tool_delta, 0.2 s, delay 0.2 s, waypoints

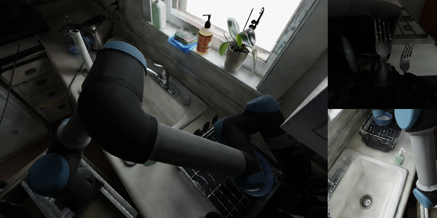R 419 518 87, 46 53 -71, -83 -2 -55, 13. Camera 744, 0 80 60, 100 0 0

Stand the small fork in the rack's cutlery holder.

R452498533499494499487
